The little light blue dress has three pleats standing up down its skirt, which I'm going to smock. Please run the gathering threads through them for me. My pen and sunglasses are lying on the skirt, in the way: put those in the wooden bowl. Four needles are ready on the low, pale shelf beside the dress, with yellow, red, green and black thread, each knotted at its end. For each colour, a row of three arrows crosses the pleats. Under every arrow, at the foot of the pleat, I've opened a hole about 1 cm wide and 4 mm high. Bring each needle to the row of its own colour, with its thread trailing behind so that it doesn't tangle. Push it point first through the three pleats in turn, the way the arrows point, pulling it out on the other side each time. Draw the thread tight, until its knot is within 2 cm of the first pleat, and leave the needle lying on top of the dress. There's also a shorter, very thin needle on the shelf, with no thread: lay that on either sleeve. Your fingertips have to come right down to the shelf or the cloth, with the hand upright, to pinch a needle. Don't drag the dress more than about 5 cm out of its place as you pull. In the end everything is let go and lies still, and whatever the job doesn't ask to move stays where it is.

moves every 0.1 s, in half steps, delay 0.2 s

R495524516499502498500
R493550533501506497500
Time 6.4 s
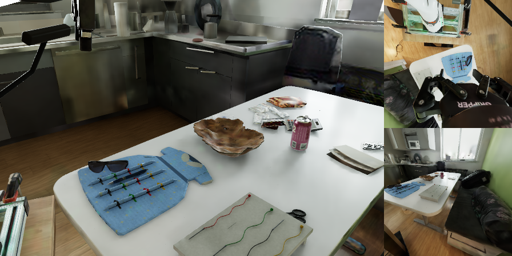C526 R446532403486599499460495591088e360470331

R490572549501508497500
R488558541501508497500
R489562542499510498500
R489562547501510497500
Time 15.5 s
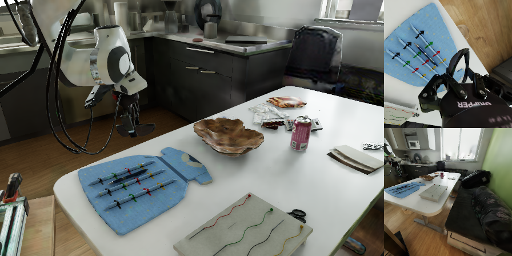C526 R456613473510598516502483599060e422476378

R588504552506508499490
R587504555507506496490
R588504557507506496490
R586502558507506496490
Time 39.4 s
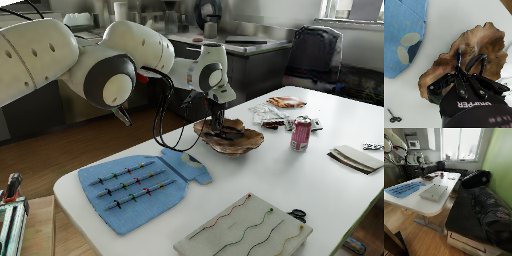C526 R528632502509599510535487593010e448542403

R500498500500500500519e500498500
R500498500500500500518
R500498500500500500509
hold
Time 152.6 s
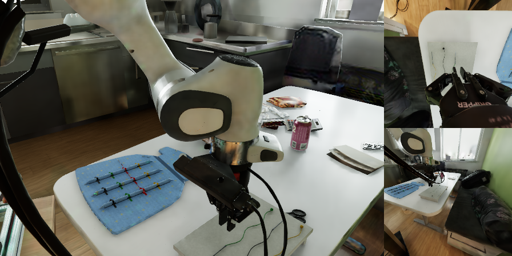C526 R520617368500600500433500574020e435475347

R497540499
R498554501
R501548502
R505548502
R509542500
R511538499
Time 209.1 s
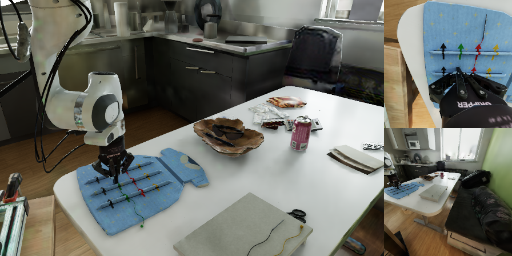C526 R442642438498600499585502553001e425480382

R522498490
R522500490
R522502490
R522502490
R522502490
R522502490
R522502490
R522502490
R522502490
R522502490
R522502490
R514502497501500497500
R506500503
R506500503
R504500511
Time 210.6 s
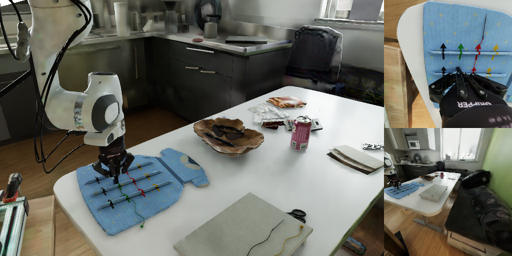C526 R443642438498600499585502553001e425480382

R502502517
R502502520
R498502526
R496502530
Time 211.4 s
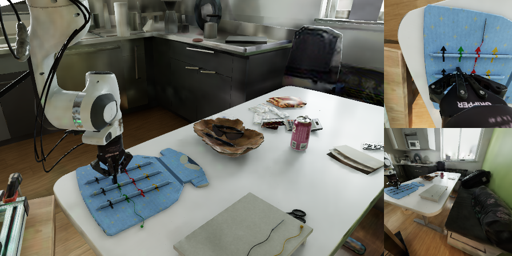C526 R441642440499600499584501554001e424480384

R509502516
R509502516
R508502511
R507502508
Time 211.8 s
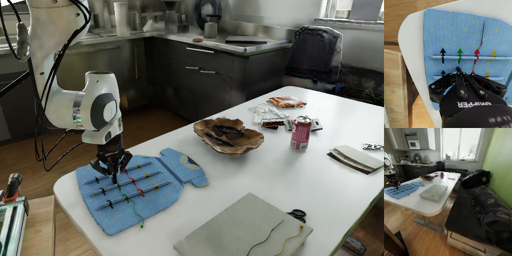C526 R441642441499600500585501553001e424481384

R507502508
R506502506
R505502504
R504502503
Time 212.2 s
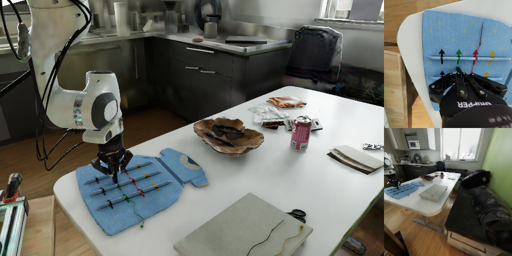C526 R441642442499600500585501553001e424481384

R502502499
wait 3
R500502500
R496502502
R492502507
R485502510
R484502509
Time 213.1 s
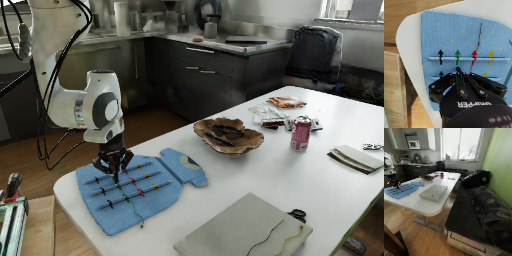C526 R441642442499600500585501553001e424481385

R483502511
R483502511
R487502509
R485502510
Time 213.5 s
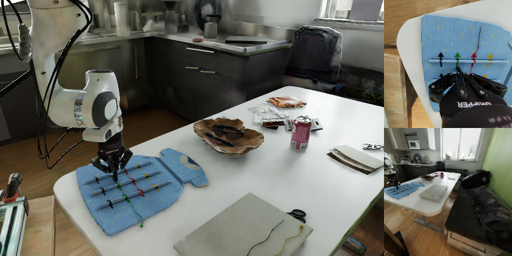C526 R440642444500600500585501553001e423481385

R484502513
R486502512
R487502509
R489502504
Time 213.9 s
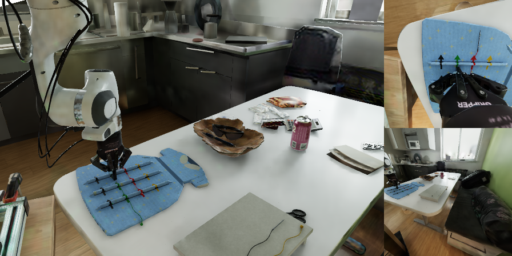C526 R439642446500600500585501553001e423482386

R492502502
R493502499
R493502499
R493502499
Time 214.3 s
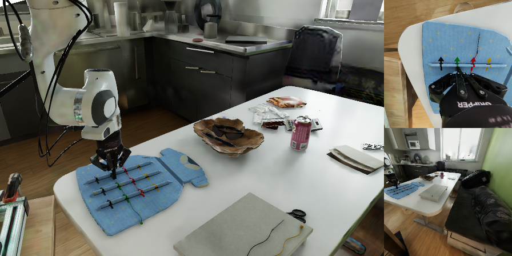C526 R439642447500600500585500553001e423482387

R493502499
R493502499
R493502499
R493502499
R493502499
R493502499
R493502499
R493502499
R497498499500502500514
R502496499500502500505
R502492495500500500507
R506488490
R510480485500500500514
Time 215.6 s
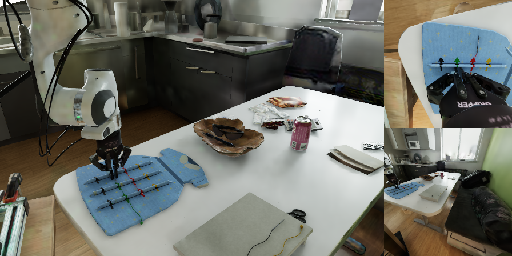C526 R439642447500600500585500553009e423482387

R512472480500500500510
R517472468500498500508
R520470462
R518470458
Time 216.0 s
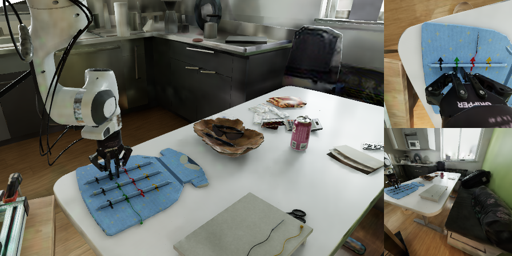C526 R439642447499600500586501551020e423482386

R515472460
R512476464
R510478467
R506484474503494496500
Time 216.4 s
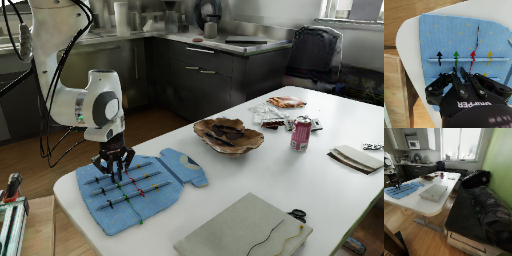C526 R442642443499600499586502551020e424481385

R505490477503494496500
R506492478503494496500
R506490478
R506490478
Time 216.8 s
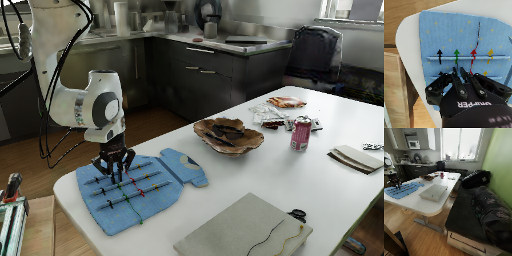C526 R442642442499600499586502551020e424481385

R505490479
R505490479
R505490479
R505490479
R505490479
R505490479
R506496478
R506502478
R506502478
R506502478
R506502478
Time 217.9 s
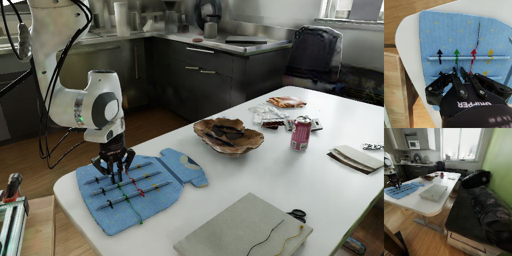C526 R442642442499600499586501551020e424481385

R506502478
R506502478
R506502478
R506502478
R506502478
R506502478
R506502478
R506502478
R506502478
R506502478
R506502478
R506502478
R506502478
R506502478
R506502478502496499493
R506502478502496499493
R505502479500496500495
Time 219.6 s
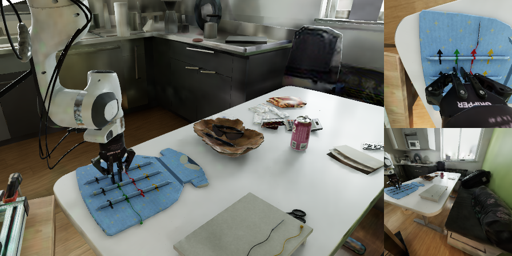C526 R442642442499600499586501551020e423481385

R500502479
R500502479
R500502479
R500502479
R500502479
R500502479
R500502479
R500502479500496500494
R500502479500496500494
R500502479500496500495
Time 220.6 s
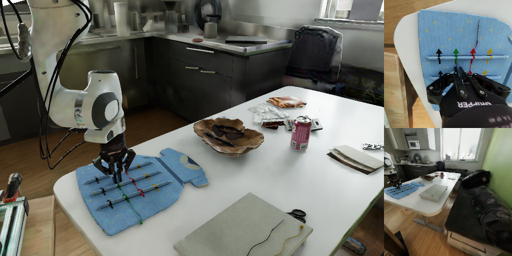C526 R443642442500600500586501551013e423481385

R499502482
R499502482
R499502482
R499502482
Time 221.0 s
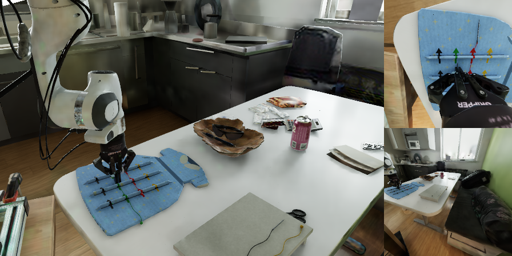C526 R443642442500600500586500551007e424481385

R499502482
R499502482
R499502482
R499502482500496500493
R499502482500496500493
R499502482500496500495
R500496484
R500496484
R500496484
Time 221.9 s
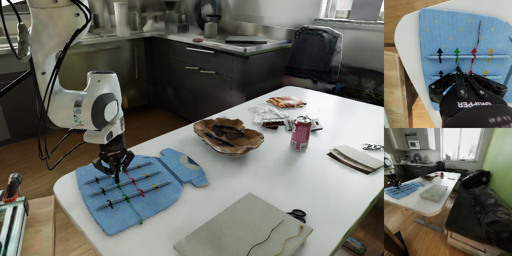C526 R442642441500600500586500551001e423481385

R500496484
R500496484
R500496484
R500496484
R500496484
R500496484
R500496484
R500496484
R500496484
R500496484
R500496484
R500496484
R498496492
R494496501
R488496507
R480496513
R480496513
R477496517
R500500500500500500499
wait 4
R502496499
R502492499
R502488499
R502482499
R502484499
R502484499
R502484499
R502486499
R502486499
R502486499
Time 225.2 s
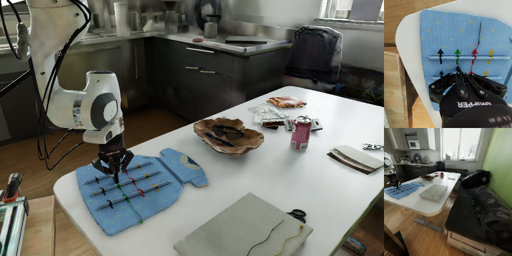C526 R442642442500600500586500552001e423481385

R500486500
R498486501
R498488501
R498490501
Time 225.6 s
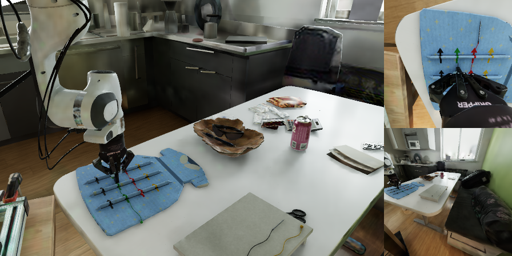C526 R442641441499600500586501551001e423481384

R498494501
hold
hold
hold
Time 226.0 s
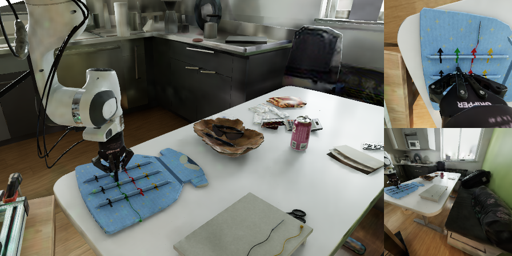C526 R442640441500600500586501552001e422480384

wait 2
R500504500
R496510497
R496510497
R497512499
R498512501500498500514
R499510503
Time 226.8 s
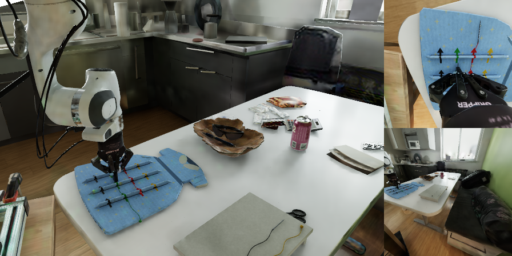C526 R441640441499600499586501552001e422479383

R499510503
R499510503502498499492
R499510503502498499490
R500510504502500499493
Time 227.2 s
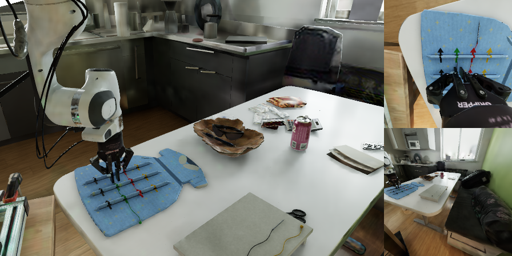C526 R441640441499600499585501552014e422480383

R502510504
R502510504
R502508504
R501506502
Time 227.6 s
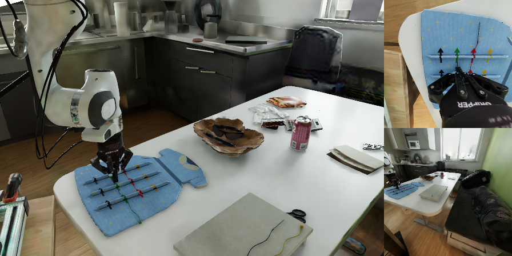C526 R441641441500600499585501552005e422480384

hold
hold
R502498504
R502496504499500498514
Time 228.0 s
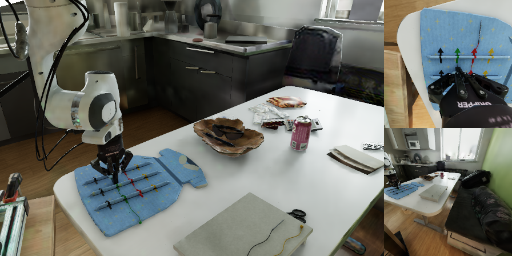C526 R441642441499600500585500553005e423480385

R503494501500500500506
R505490497500500500512
R507488492
R508488489498500501507
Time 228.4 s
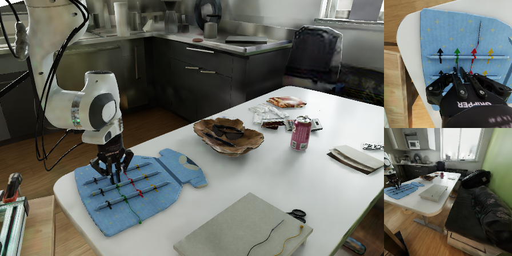C526 R441642441500600500585500553015e423480385

R507490487
R505492488
R503494489
R501494490
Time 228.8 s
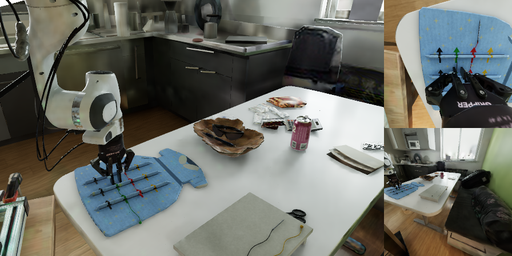C526 R442642441500600500585500552021e423480384

R501494490
R501494490
R501494490
R501494490
R500494491
R498492492
R495492496
R496492497
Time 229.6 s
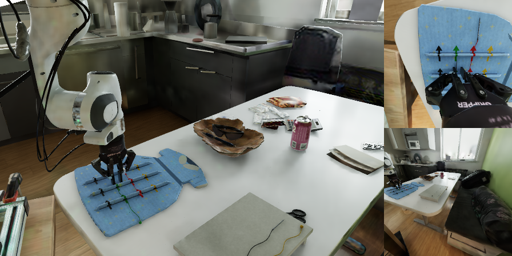C526 R443642440500600500585500552021e423480384

R497494499
hold
hold
hold
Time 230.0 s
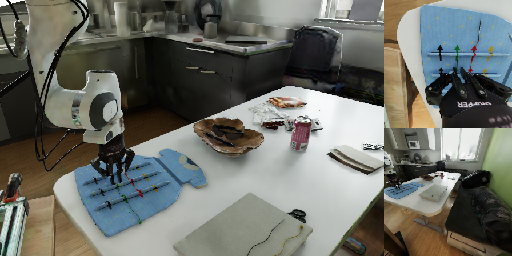C526 R442641439500600499585501553021e423480383

hold
hold
hold
R497504499
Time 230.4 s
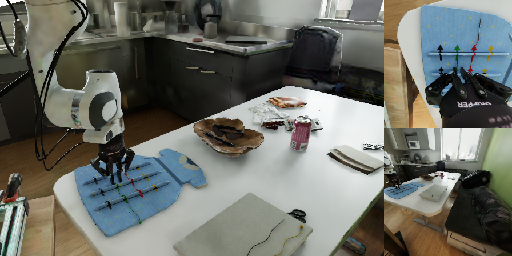C526 R442641439499600499585501553021e423479383

R495506498
R495510498
R496512500
R498510501
R499510503
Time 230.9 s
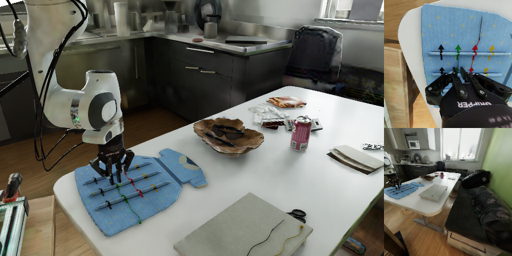C526 R442641438499600499585501553021e423479383

R500510504
R500510504
R500510504
R500508504
R500508504
R501508506
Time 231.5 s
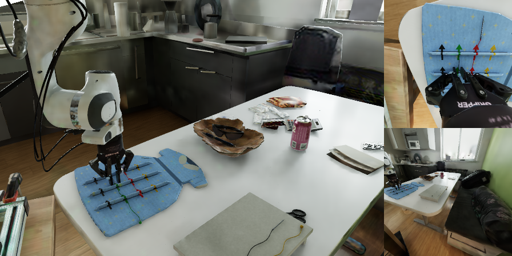C526 R442641438499600499585501553021e423480383

R502506504
R502504504
R502502504
R502502504
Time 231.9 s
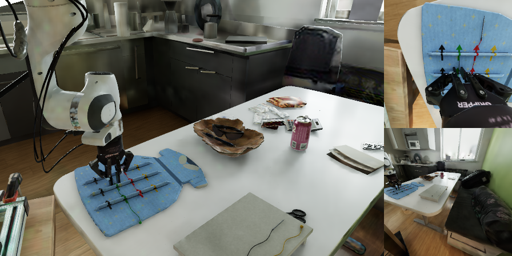C526 R442642438499600499585501553020e423480384

R502502504
R502502504
hold
hold
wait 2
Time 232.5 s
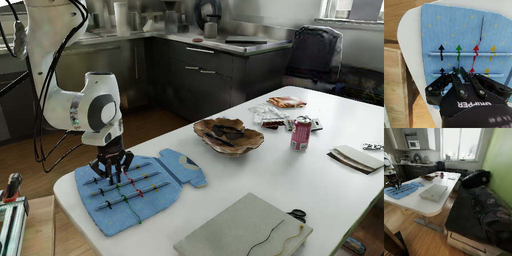C526 R442642439499600500585501552020e423480384

hold
hold
hold
hold
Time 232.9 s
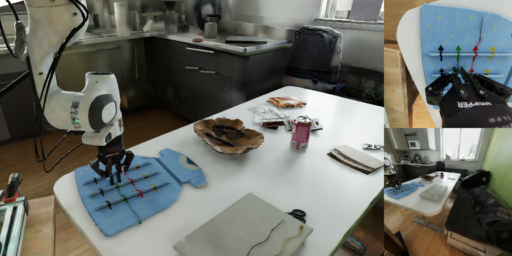C526 R442642439500600500585501553020e423480384

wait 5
R499502498500500500493
R499502498500500500493
R499502498500500500495
R496502497
R496502497
R495502496
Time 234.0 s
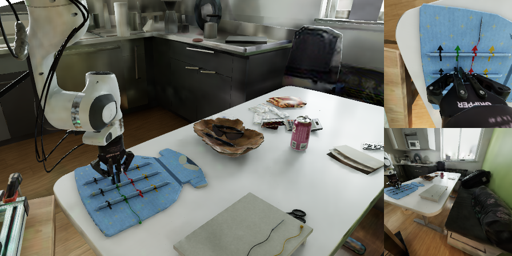C526 R442642439500600500585500553013e423480384

R495502496
R495502496
R495502496
R495502496
R495502496500500500494
R495502496500500500494
R498502496500500500495
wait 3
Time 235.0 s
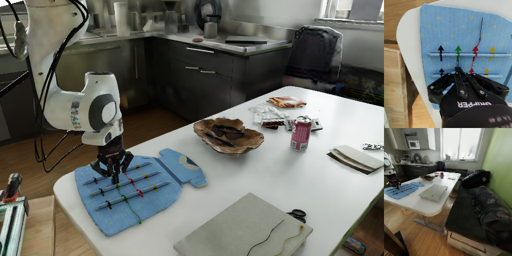C526 R442642439500600500585500553008e423480384

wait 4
R501502497500500500493
R501502497500500500493
R501502497500500500494
R500496496
R500496496
R500496496
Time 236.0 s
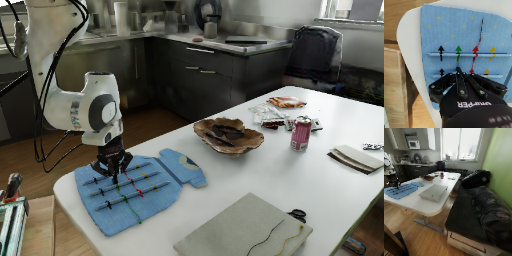C526 R442642439500600500585500553001e423480384

R500496496
R500496496
R500496496
R500496496
R500496496
R500496496
R500496496
R500496496
R500496496
R500496496
R500496496
R500496496
R497498499
R495498503
R490498510
R483498519
R483498519
R482498521
R485498522
R486498521
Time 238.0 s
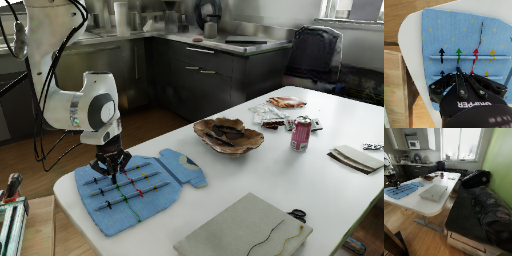C526 R440642441500600500585500553001e422480385

R486498521
R486498521
R486498521
R489498517
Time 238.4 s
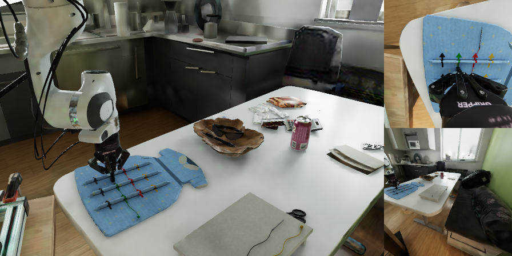C526 R438642443500600501585500553001e421481386

R493498513
R495498507
R497498506
R496498505
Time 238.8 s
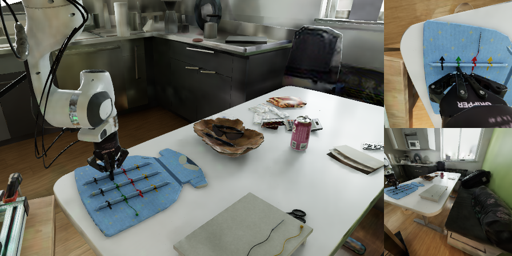C526 R437642445500600501585499553001e421481387

R496498505
R496498505
R496498505
R496498505
R496498505
R498494501498502501514
R499492498
R502488495496500502507
R501484490
